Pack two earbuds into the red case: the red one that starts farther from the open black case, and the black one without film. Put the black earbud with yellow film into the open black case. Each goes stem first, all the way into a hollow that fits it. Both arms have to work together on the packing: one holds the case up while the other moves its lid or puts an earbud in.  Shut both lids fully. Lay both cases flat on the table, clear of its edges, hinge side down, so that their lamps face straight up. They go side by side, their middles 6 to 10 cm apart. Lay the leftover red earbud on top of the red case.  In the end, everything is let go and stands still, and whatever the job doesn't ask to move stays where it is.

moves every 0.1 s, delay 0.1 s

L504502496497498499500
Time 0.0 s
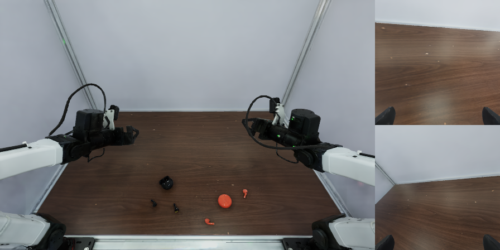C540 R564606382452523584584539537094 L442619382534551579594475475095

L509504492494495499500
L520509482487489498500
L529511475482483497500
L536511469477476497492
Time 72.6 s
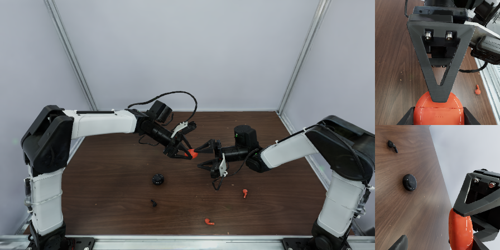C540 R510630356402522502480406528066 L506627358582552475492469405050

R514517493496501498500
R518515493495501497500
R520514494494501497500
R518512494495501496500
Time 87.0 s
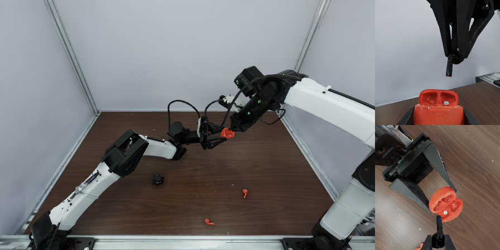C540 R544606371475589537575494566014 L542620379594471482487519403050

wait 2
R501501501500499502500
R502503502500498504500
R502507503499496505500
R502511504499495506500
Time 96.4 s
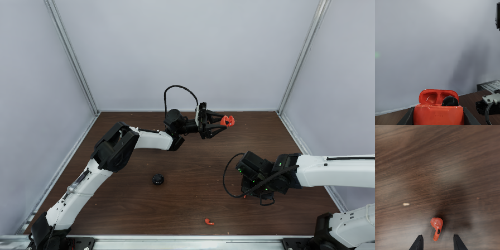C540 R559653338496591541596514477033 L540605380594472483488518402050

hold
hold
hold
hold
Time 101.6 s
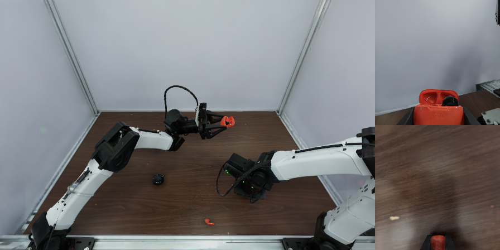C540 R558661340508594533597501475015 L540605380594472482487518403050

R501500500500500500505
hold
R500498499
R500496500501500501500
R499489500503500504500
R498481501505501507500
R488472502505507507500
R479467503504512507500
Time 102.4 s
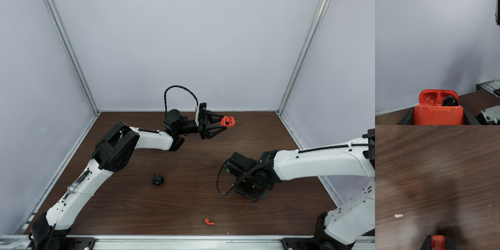C540 R557658340505594535597504475015 L540605380594472482487518403050

R463470503499521502500
R452474503496527498500
R449486503492533493500
R453494501491536491500
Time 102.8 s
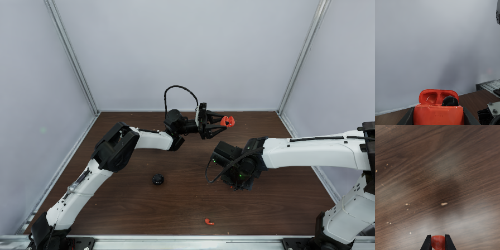C540 R539647344506594533589509456015 L540605380594472482487518403050

R459500505493535491500
R461502508495533492500
R469508510497526493500
R475512510499520494500
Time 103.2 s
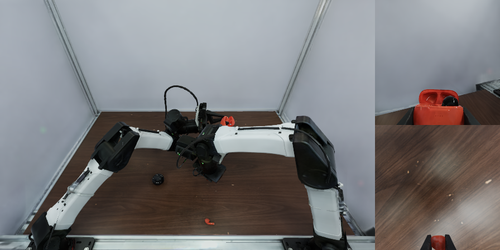C540 R520648351518595525572505430015 L540605380594472482487518403050

R490519503499513494500
R498522499499508495500
R504522496499504496500
R503521496500502497500
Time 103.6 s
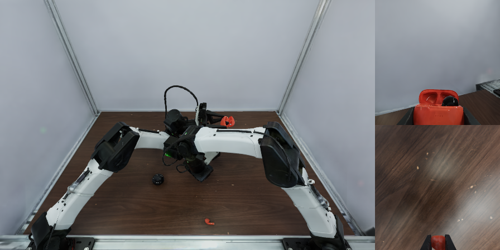C540 R517654353524595522564502423015 L540605380594472482487518403050

R503518496
R503519496
R504516496
R503512496
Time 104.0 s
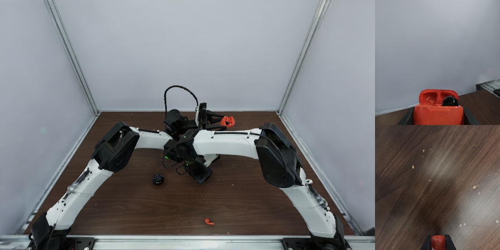C540 R517657353524594522563502422015 L540605380594472482487518403050

R504510496
R504508496
R505508495499499497500
R505508495499499497500
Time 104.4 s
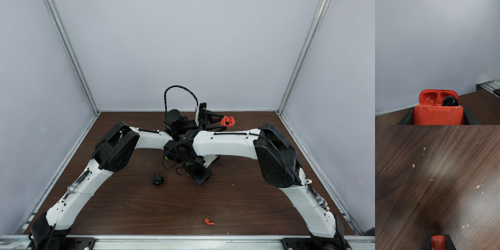C540 R516658353524595522563503422015 L540605380594472482487518403050

R504507495
R502505497
R501502499
hold
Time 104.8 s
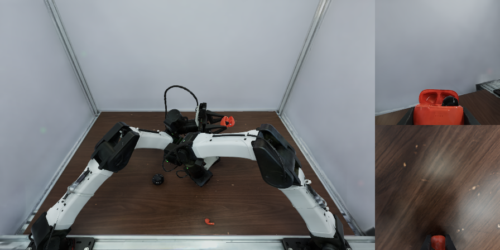C540 R517660352526594521563500423015 L540605380594472482487518403050

hold
R500499501
hold
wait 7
R500499500500500500514
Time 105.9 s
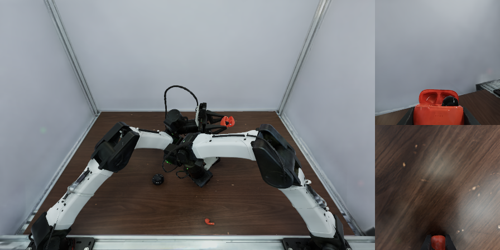C540 R518660352526594522563500423015 L540605380594472482487518403050

R500499501500500500509
R500499500500500500506
hold
hold
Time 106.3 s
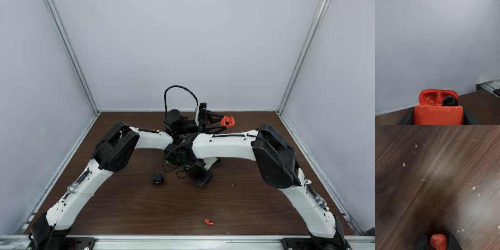C540 R518660352526594522563500423024 L540605380594472482487518403050

hold
hold
R500499501500500500510
R500499501500500500510
R500499500500500500507
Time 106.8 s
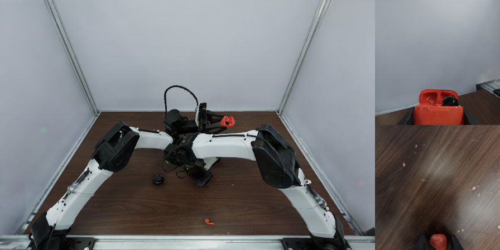C540 R518660352526594522563500423030 L540605380594472482487518403050

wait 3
R500497500
R500496500501500501500
R500489500502499502500
R501482501503499504500
R504476500505492506500 L500499499
R508470500508485509500 L500498499
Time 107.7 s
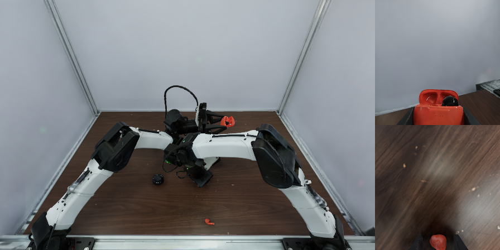C540 R518660352526594522564500423033 L540605380594472482487518403050

R511469501512473511500 L498492493497502502490
R509472504516464512500 L496486488495503503490
R507479508518457513500 L491475477492507505490
R503484511519452513500 L488462467490509507490
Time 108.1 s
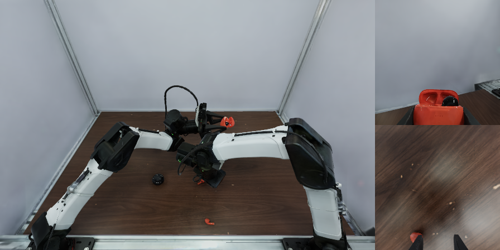C540 R527653349516593533578508438033 L539606379595473482485515402050

R500486515520450513500 L484450458492512506490
R497484518521449514500 L482445454494513505490
R495482522521449515500 L481452452496514504490
R492481521520448517500 L481464452496515505490
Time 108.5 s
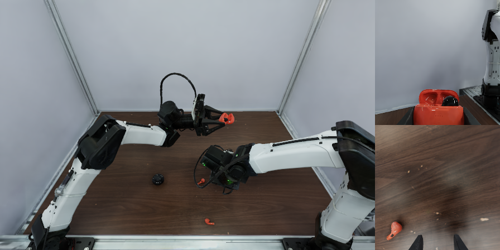C540 R535653349493588546596519479033 L535592369593475474475509403050

R487481519519446517500 L483472452495516507490
R483480517520444518500 L486473451495517508490
R478479514520442518500 L488473454494517508490
R476478511521441519500 L490473457494517508490
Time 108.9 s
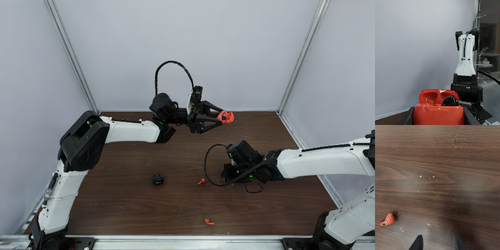C540 R540653354465582546594528522033 L531581356589478461462506408050

R473477507522439519500 L493482467494513508490
R472477503523439520500 L495490477494509507490
R472482498523438518500 L497494487495505506490
R471482495523439518500 L497495492496503504490
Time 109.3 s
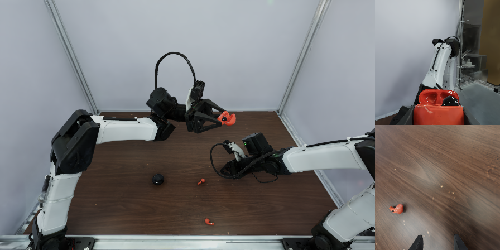C540 R539653358436571529566532568033 L529576347585481451450500413050

R469476497524440520500 L497494494498502502490
R470473497524441521500 L496493494
R475478492521444520500 L497492495
R479482487519447519500 L497492495
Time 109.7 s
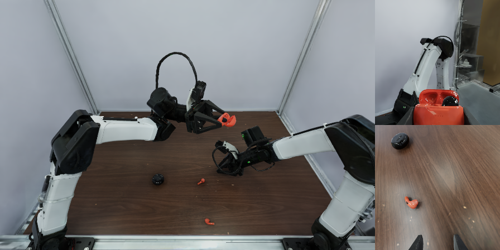C540 R533651360422562507527523593033 L529577347585482450449497414050

R483485483516451519500 L497493495
R485486482514454519500 L497494496
R487488483512460519500 L499497497
R488490482510464518500 L500503499
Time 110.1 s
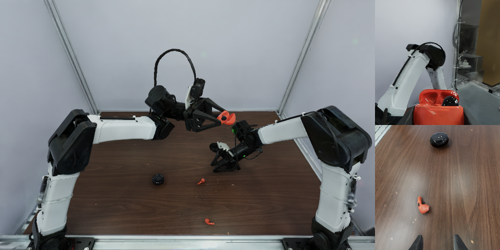C540 R527651360420557480482509598033 L528573346584481450448499414050

R489495481506472517500 L502507501
R488498482504478516500 L502508502
R487499483501485514500 L502507502
R486498485500490513500 L501506502
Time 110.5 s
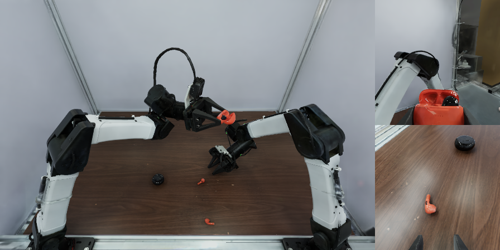C540 R526654358424555464457500590033 L528573345584481449448499414050

R487492491499495512500 L501505502
R489489495499497511500 L501504501
R490488497499498511500 L501503501
R491488497499499511500 L501503502
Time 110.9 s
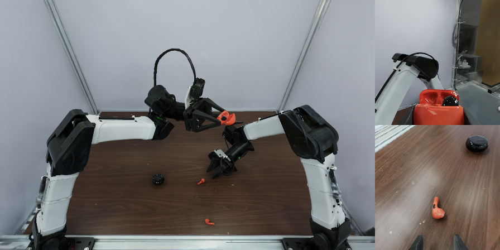C540 R525656356426554460453499588033 L528574345584481450448498414050

R491488498498499511500 L501503501
R491488497498499511500 L501503501
R492489497498499510500 L501503501
R493491497498499508500 L501502501
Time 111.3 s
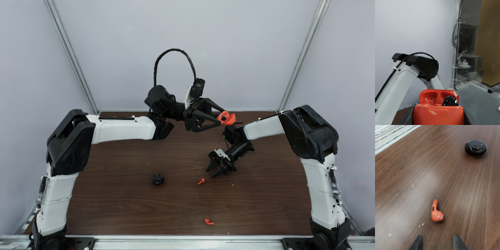C540 R524655356424552460452498588033 L528574345584481450448498414050

R496494497498499505500 L501502501
R498497497498499503500 L501503501
R500499498 L501502501
L501502501
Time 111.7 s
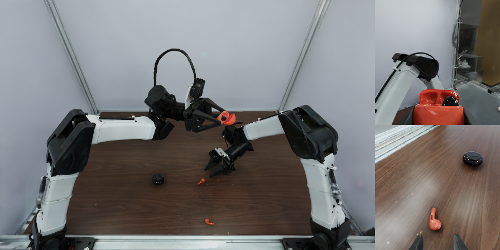C540 R522652355421546459452495587033 L528574345584481450448498414050

L501502501
L501502501
L501502501
L501502501
hold
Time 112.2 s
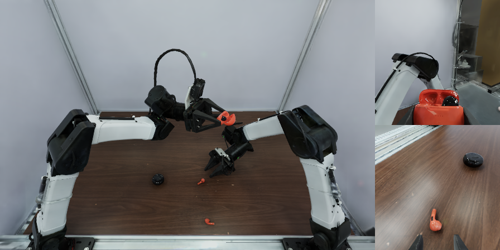C540 R522653355421546459451495587033 L528574345584481450448497414050

hold
hold
hold
hold
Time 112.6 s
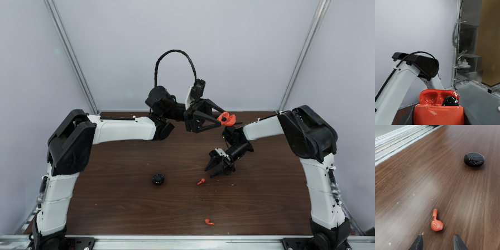C540 R522653355422546458451496587033 L528575345584482450448497414050

hold
R498503500
R497505499500499499500
R493509497499498499500
R491512495499497498500
R491511495499497499500
R492508496
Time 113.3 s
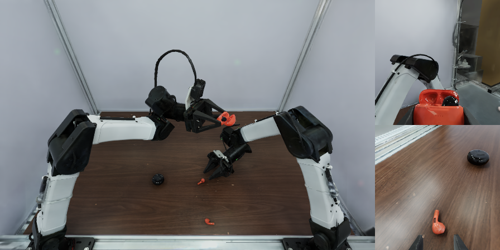C540 R521656353423546455449499586033 L528575345584482450448497414050

R493506498500498499500
R493506499
R493505500
R493506498500498499500
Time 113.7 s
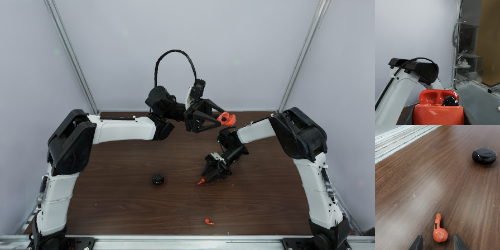C540 R519657352424546453447500585033 L528575345584482450448497414050

R493506499
R494505499
R496503499
R498501500
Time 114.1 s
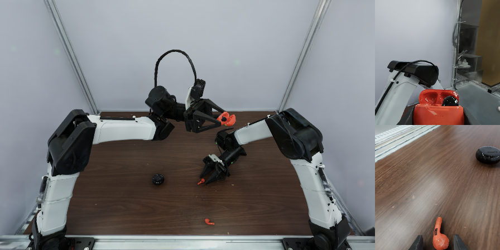C540 R518659351425546452446501584033 L528575345584482450448497414050

R498501501
R498501502
R498501502
R499501501
